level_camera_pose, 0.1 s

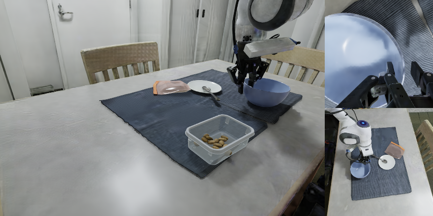R 303 254 654, 17 98 3, -97 17 -17, 33. Camera 314, 2 46 89, 100 -5 0
R576564413517598503403517483033

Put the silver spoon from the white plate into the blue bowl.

R576562413517598503403517483032
